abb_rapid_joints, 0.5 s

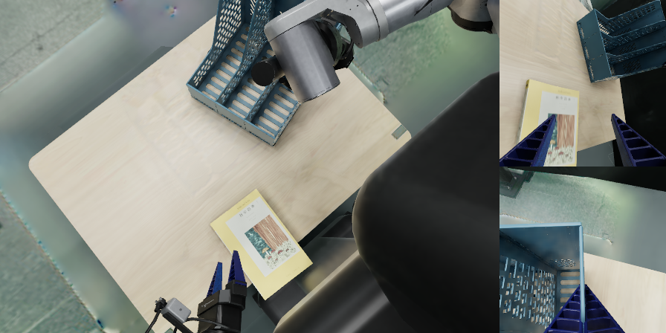R joints -67 -51 73 -109 -48 110 57, 358 -291 235, 19 -61 -77, -96 -29 0, 3. L joints 36 61 -36 -120 31 -16 45, 160 155 173, 66 -59 -46, -3 -64 77, 66. Camera 170 86 978, 13 -11 -99, -65 -76 0
T_ROB_R: MoveAbsJ [-66.9,-50.5,72.7,-109.1,-48.3,109.6,57.1], vmax, fine, tool0;
T_ROB_R: g_MoveTo 3.4;
T_ROB_L: MoveAbsJ [35.9,61.4,-36.4,-120.2,31.3,-15.6,45.2], vmax, fine, tool0;
T_ROB_L: g_MoveTo 65.6;

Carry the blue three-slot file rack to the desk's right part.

T_ROB_R: MoveAbsJ [-73.0,-47.0,76.8,-101.4,-58.3,109.6,67.6], vmax, fine, tool0;
T_ROB_R: g_MoveTo 0.0;
T_ROB_L: MoveAbsJ [32.3,57.1,-55.0,-89.2,27.5,-48.9,25.3], vmax, fine, tool0;
T_ROB_L: g_MoveTo 66.3;
